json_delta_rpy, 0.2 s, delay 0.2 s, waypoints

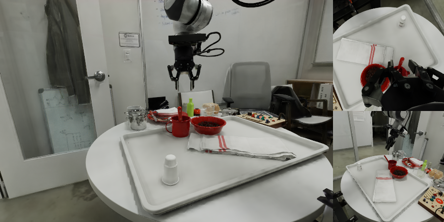R 652 121 228, -35 21 -91, 53 85 -1, 45. Camera 124 483 300, 86 -45 -25, -47 -88 -3

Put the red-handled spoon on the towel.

{"arm": {"position": {"x": 8.3, "y": 11.7, "z": -15.0}, "rotation": {"roll": 0.1, "pitch": 0.4, "yaw": -0.2}, "grip": 0.55}}
